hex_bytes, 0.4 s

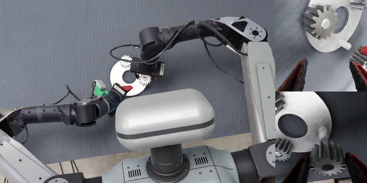R 26 1238 254, -5 97 -25, 98 0 -18, 42. L -38 1252 198, 48 79 38, 44 -59 68, 55. Camera 1314, 0 99 17, 100 0 0

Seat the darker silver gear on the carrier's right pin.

83880B81B800800800FFF8008008008008008006BB
